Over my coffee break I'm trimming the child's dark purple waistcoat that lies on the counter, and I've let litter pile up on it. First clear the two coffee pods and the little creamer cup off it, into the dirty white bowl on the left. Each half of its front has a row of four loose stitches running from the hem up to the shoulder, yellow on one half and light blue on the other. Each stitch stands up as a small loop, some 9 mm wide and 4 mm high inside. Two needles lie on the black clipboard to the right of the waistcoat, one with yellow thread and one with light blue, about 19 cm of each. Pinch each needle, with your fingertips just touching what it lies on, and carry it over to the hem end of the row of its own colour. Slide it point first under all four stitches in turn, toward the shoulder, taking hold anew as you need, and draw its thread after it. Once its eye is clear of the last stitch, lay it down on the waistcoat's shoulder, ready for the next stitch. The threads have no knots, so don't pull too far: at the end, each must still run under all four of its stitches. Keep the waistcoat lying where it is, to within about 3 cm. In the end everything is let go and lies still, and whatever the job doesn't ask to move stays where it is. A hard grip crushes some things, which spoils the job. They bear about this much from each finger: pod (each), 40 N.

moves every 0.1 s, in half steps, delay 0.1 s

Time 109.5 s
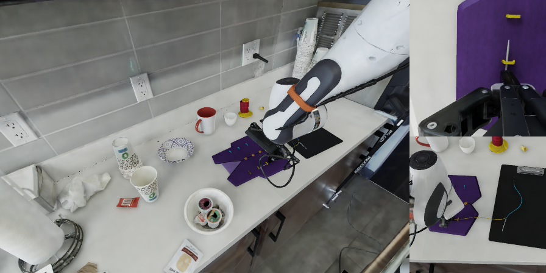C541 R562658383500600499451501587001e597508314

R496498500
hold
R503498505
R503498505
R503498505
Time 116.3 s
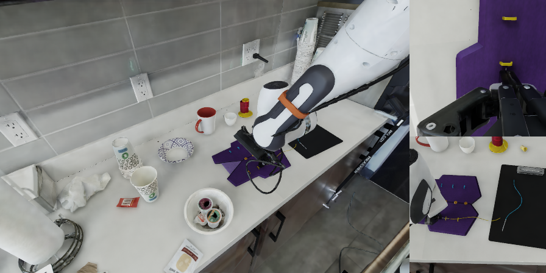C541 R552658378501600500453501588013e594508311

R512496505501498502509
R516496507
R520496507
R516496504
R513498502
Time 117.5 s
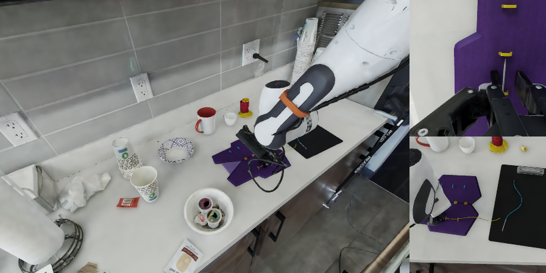C541 R554658380501600500453501588023e594508312

R502502496
R501500495
R501500495
R501500495
R501500495
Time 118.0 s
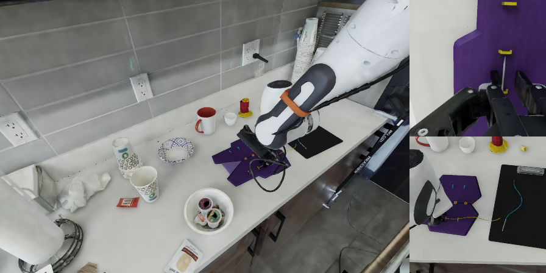C541 R554658380500600500452500588023e594508312

R501500495
R501500495
R501500495
R500500496
hold
hold
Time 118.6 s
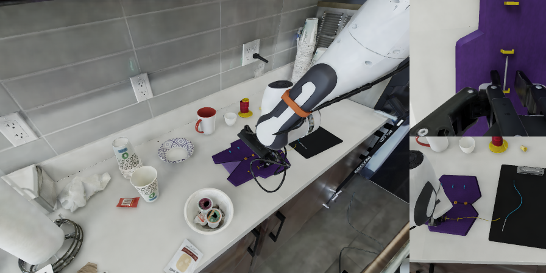C541 R555658380500600500452500588023e595508312

hold
R499500498499500498478
R499500498499500498478
R497498499499500498482
R498496501499500498492
R494496501
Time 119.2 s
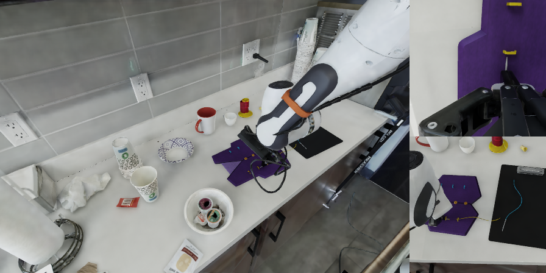C541 R555658379500600500452500588001e595508312

R490496499
R486496496
R483498494499502498500
R484498496
R487498498
R489498502
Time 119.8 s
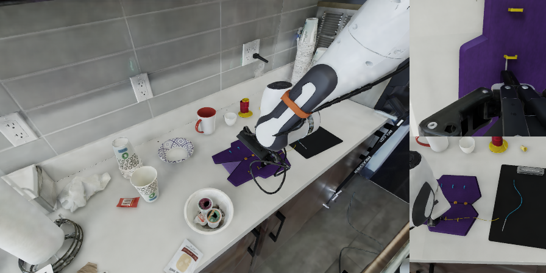C541 R554658378500600500451500587001e595508311

R492498502
R492498502
R492498502
R493498504
R493498504
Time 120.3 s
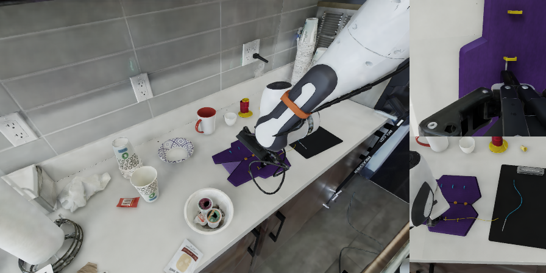C541 R553658378500600499452501588001e594508311

R495498507
R499498510
R503498512
R504500511
R505502509
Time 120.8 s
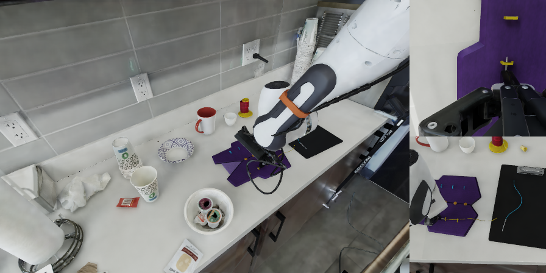C541 R552658378500600499453501588001e594508311

R503502505
hold
hold
hold
R500498500501500502522
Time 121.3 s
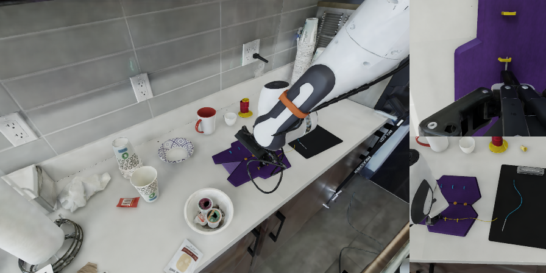C541 R552658379501600499453501588001e594508311

R502498499501500502522
R507496500501500502518
R513496502501500502508
R515494503
R513496499
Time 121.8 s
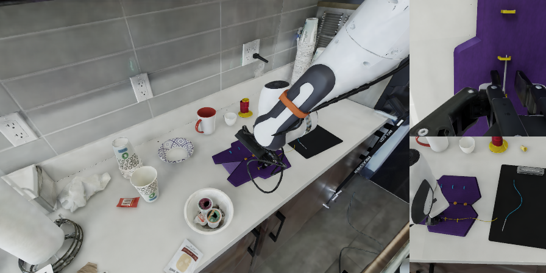C541 R553658379501600500453501589022e594508311

R510498497
R509500495
R508502493
R506502494
R507502496
R507502496
R507502496
R507502496
R504502495
R504500495
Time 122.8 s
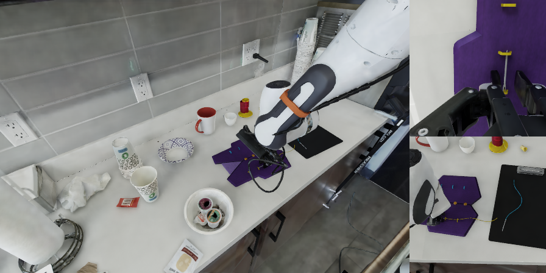C541 R554658380501600500454501589022e594508312

R503500494
R503500494
R503500494
R501500495
R500500496
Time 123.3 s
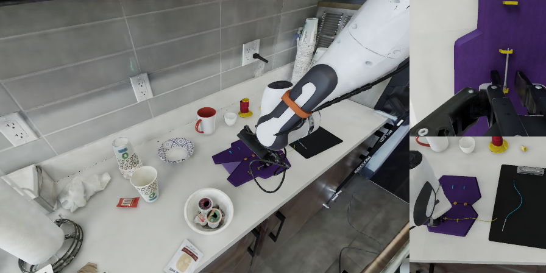C541 R555658379500600500453500588022e595508312

R498500497
R498500497
R498500497
R498500497
R498500497499502498478
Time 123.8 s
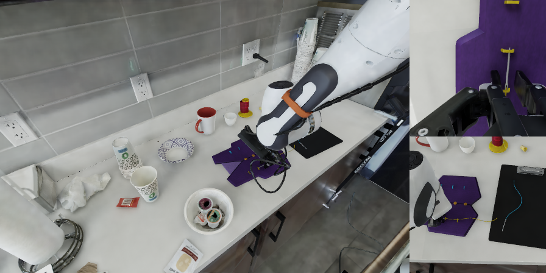C541 R555658379500600500453500588022e595508312

R496500498499500498478
R496498498499500498482
R496496498499502498492
R492496498
R487496494
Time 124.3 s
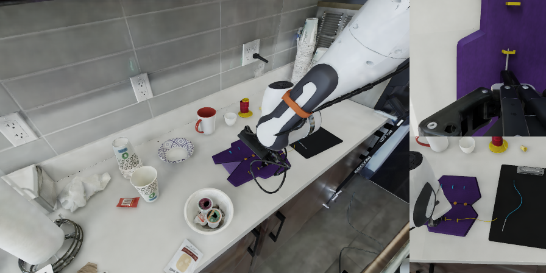C541 R555658379500600500453500588001e595508311

R484496493
R482496492
R479496491
R480498493
R482498497
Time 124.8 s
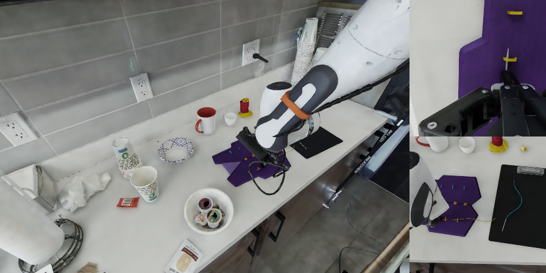C541 R553658377500600500452500588001e594508311

R487498501
R490498503
R493498504
R493498504
R493498504
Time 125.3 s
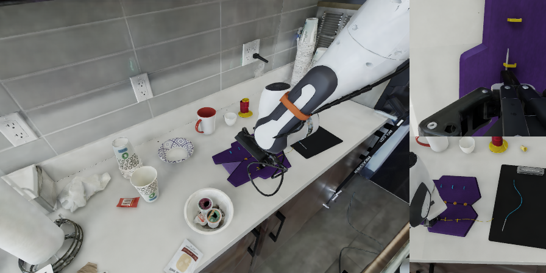C541 R552658376500600500453500588001e594508310

R494498506
R496498509
R499498510
R502500511
R503502510
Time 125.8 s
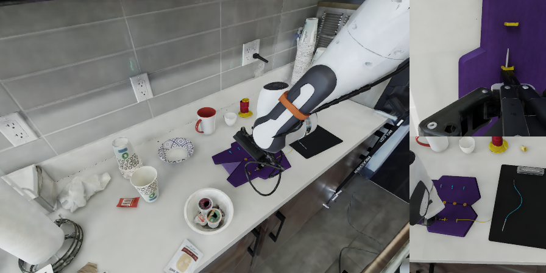C541 R550657376500600499454501589001e594508310

R504502507
R502502503
hold
hold
hold
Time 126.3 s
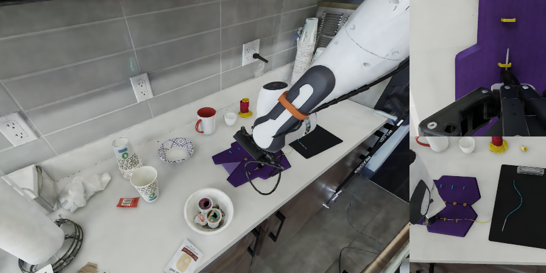C541 R551658377501600500454501589001e593508311

R500500500500500500527
R502498499500500500527
R502498499500500500524
R500496500500500500515
R489496493501498502505
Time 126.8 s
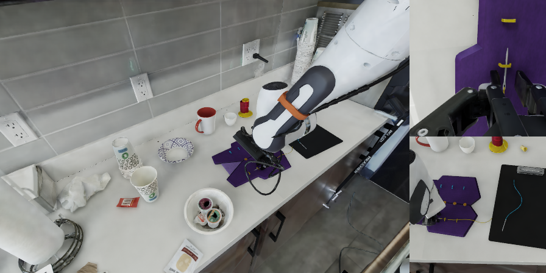C541 R551658377501600500454501589028e593508310

R480496486
R474496483
R478496485
R481498488
R483498491
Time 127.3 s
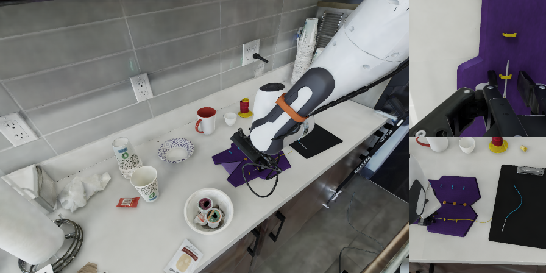C541 R548658375501600500453500588028e592508309

R483498491
R481500490
R483500491
R489504493
R493506495
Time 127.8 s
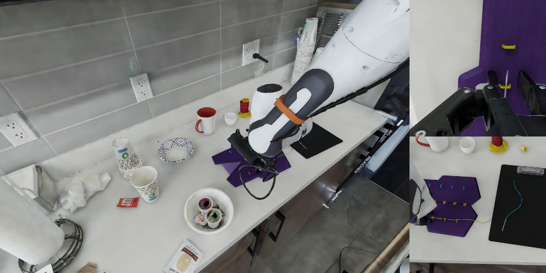C541 R545657374500600500453500588028e592508309

R494506497
R495504499
R493504500
R492502498
R494502497
R494502497
R495502499
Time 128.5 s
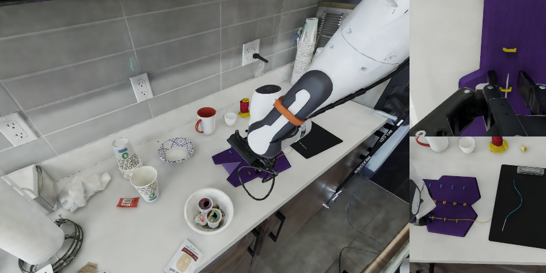C541 R545658373501600500453500588028e591508309

hold
hold
hold
hold
hold
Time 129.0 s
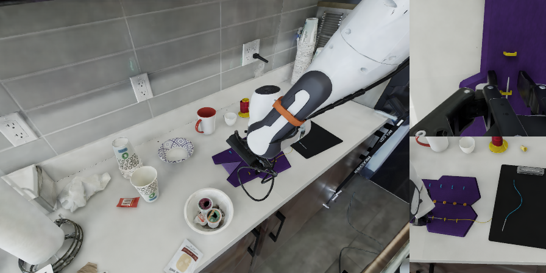C541 R544658373500600500453500588028e591508309

hold
hold
hold
R500500500500500500472
R502500499500500500472
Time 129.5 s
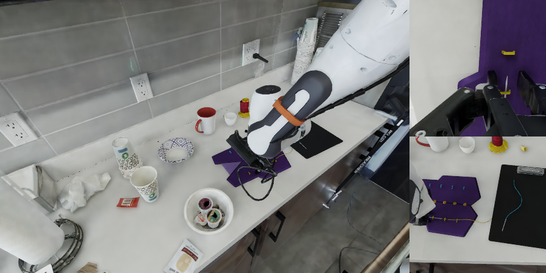C541 R544658373500600500453500588024e591508309

R501498497499500498476
R501496497499500498486
R495496496
R489496493
R489496493
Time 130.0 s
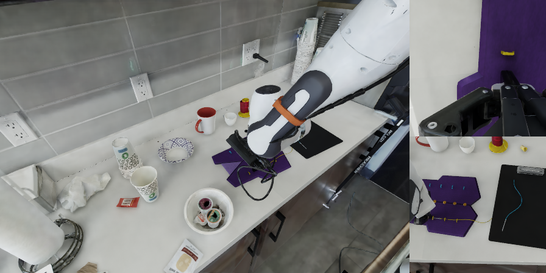C541 R544658373500600500453500588001e591508309

R485498490
R484500488
R485500490
R489500493
R494500494
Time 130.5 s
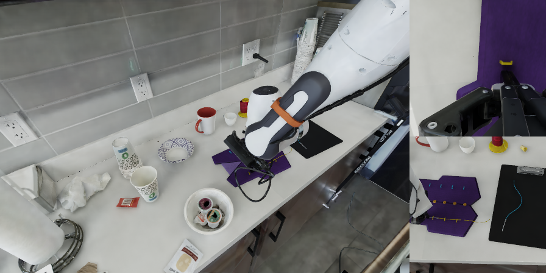C541 R542658372499600500453499588001e591509309

R497498495
R500498496
R500498496
hold
hold
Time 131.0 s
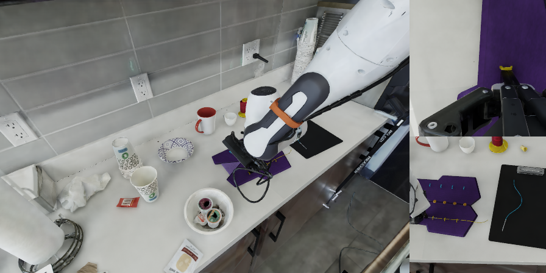C541 R540658371500600500453500588001e590509308

R504498502
R504500502
hold
hold
hold
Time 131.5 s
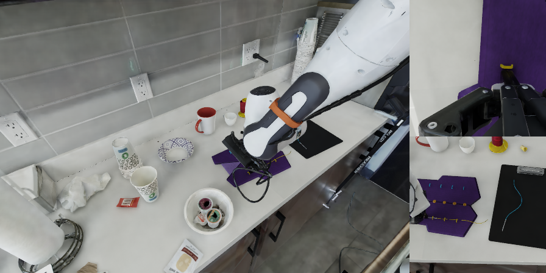C541 R541658372501600500453501588001e590509308

R500498500500498500522
R500498500501498502522
R506496503501498502518
R513496506501500502508
R517496509
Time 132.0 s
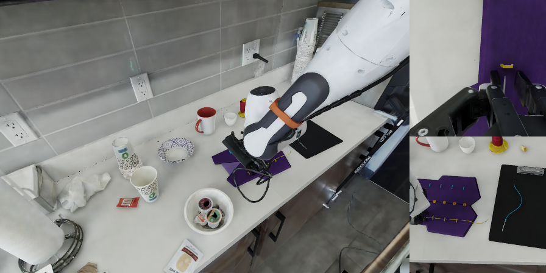C541 R541658372501600500453500588022e590509308

R521496509
R519496505
R515498503
R511498498
R510502497
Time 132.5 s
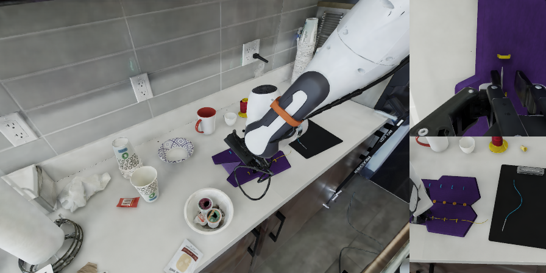C541 R543658374501600500454500589022e590509308

R510504497
R510504497
R510504497
R508502498
R508502498
R507502496
R507502496
R506502494
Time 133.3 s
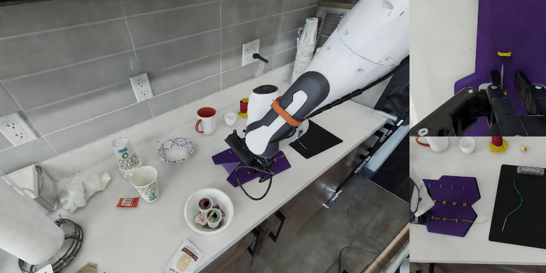C541 R544658374501600501453500588022e591509309

R505502493
R503502494
R500502493
R500502493
R499502494
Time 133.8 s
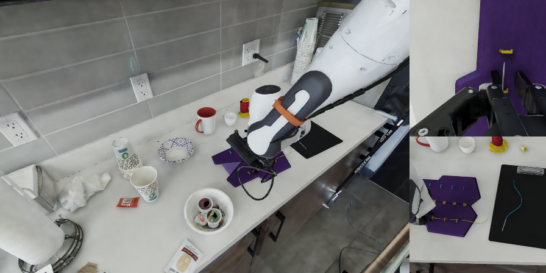C541 R544658374500600501453499588022e591508309

R499502494
R497502495
R497502495
R498500497
R498500497
R498500497
R498500497
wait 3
R498500497497500499478
R498500497497500499478
R497498499499500498482
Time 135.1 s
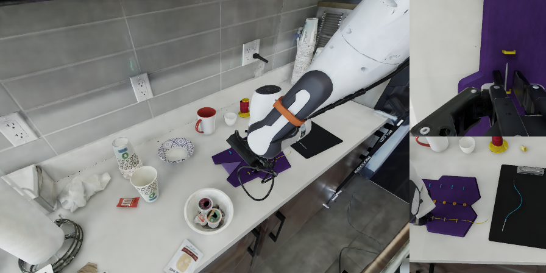C541 R544658373500600500453500588013e591508309

R499496503499500498492
R495496503
R488496500
R487496501
R482496497
R476498495
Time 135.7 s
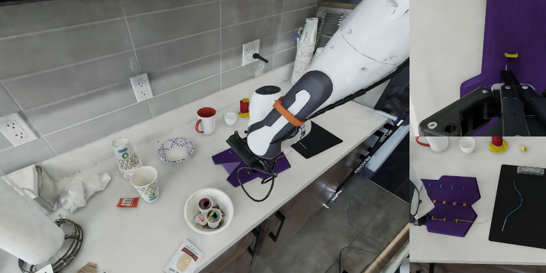C541 R544658372500600500453500588001e591508309

R476498495
R478498499
R483498503
R485498506
R486498508502506499500
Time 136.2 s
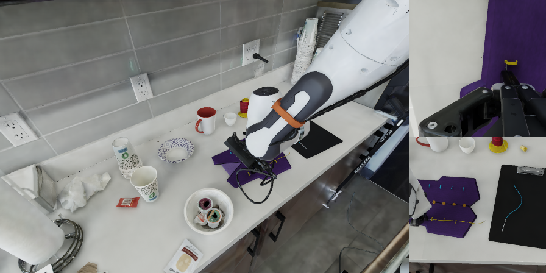C541 R542658370500600499452501587001e591508308

R487498510
R491498512
R496498514
R501498513
R503498510
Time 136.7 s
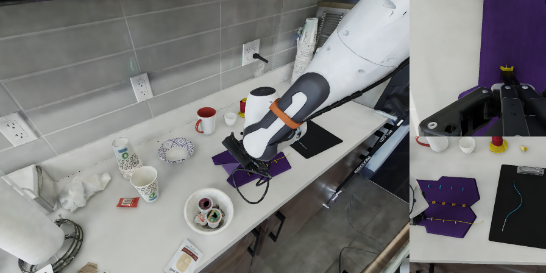C541 R540658370500600499454501589001e590509308

R505498509
R506498506
R505498504
R504498502
hold
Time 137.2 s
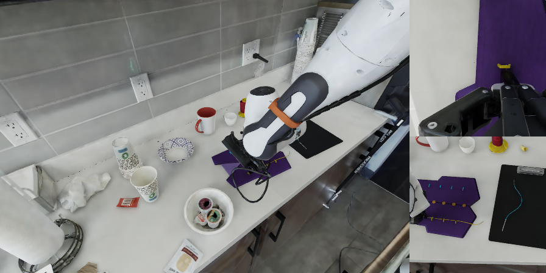C541 R541658371500600500454501589001e590509308

hold
hold
hold
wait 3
R500498500500500500522
R502496499500500500522
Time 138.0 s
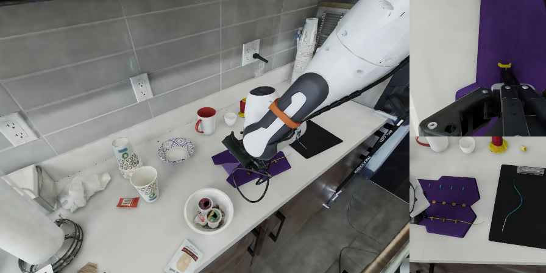C541 R541658372501600500453500589004e590509308

R507496500500500500518
R513496502500500500509
R518496503
R523494503
R519496501
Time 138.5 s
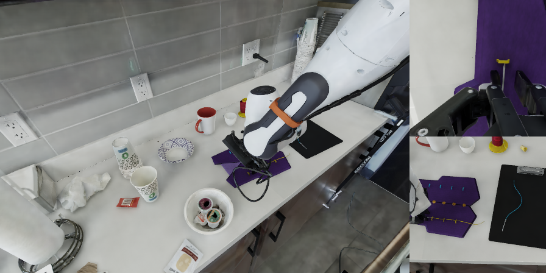C541 R542658373501600500454500589023e590509308

R516496495
R512498493
R509500492
R509502495
R509502495
R509500495
R509500495
R509502495
R509500495
R508502493
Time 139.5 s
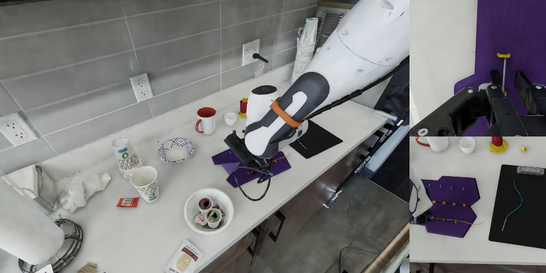C541 R543658373501600500454500589023e590509308

R506500494
R501500495
R500500496
R496500498
R496500498
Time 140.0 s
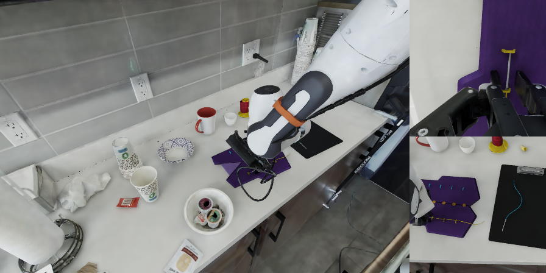C541 R544658373501600500453500588023e591508309

R496500498
R496500498
R496500498
R497500499
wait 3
R498498501
R498500501498500501478
R498500501498500501478
R498498501498500501482
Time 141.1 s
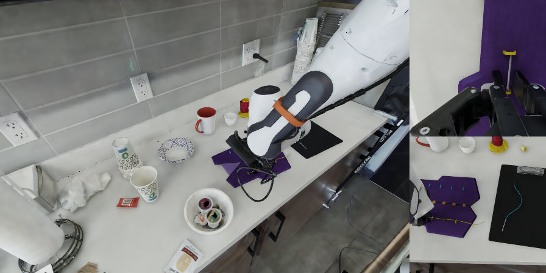C541 R544658372501600500453500588013e591508309

R498496501500500500492
R493496500
R489496497
R487496498
R484496496
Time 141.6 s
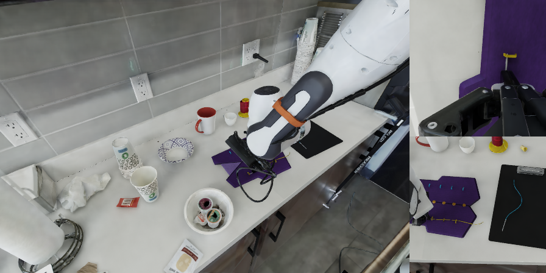C541 R543658372500600500453500588001e591508308

R481496495
R479498496
R482498497
R484498500
R488498503
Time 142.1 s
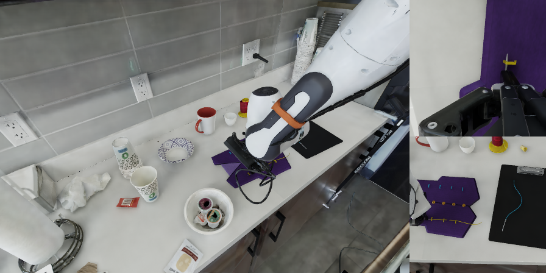C541 R542658370500600500452500588001e591508308

R489498504
R490498506
R490498506
R491498505
R495500503
hold
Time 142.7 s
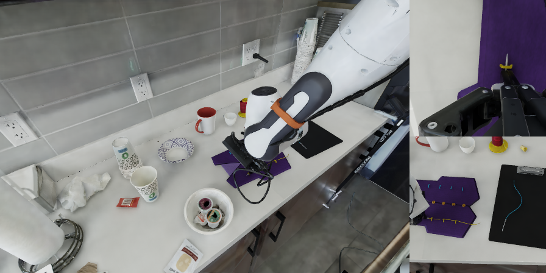C541 R540657370500600500453500588001e591508308

R502502503
R505502504
R505502504
R505502504
hold
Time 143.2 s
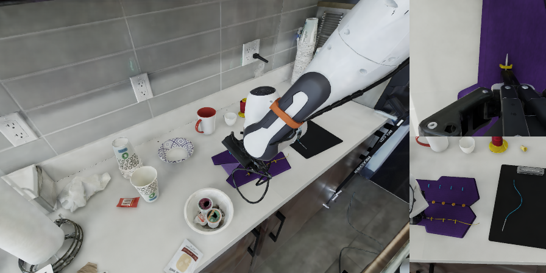C541 R540658371500600500454500589001e590508308

hold
hold
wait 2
R500500500500500500522
R500498500500500500522
R506498503500500500518
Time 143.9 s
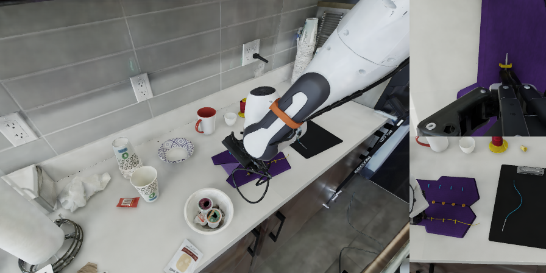C541 R540658371500600500454500589013e590509308

R513498506500500500508
R518496508
R520496507
R519496505
R514498501
